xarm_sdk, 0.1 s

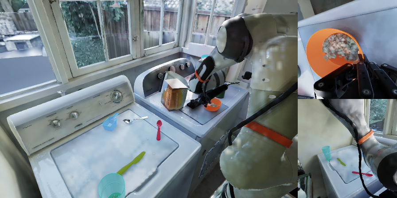R 428 -415 47, -7 -27 -96, 17 94 -28, 4. Camera 1 393 652, 66 -50 -56, -61 -80 0
arm.set_servo_cartesian([427.5, -415.4, 47.0, -163.7, -1.0, 169.6])
arm.set_gripper_position(36)

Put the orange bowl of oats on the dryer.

arm.set_servo_cartesian([427.4, -418.5, 40.0, -163.5, -0.2, 170.0])
arm.set_gripper_position(0)
